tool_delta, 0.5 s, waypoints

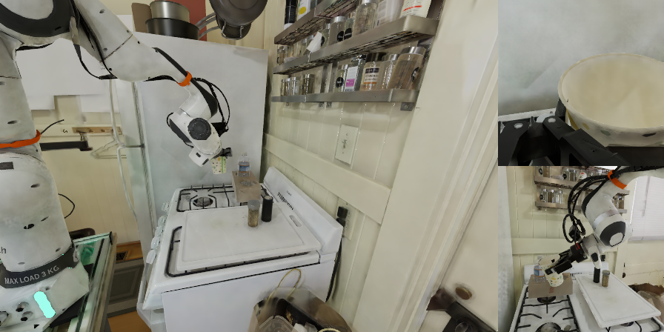R -136 256 879, 3 50 86, 100 -9 2, 79. Camera 470, 1 32 95, 100 -5 0

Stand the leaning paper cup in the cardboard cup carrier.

R474590489471517517501
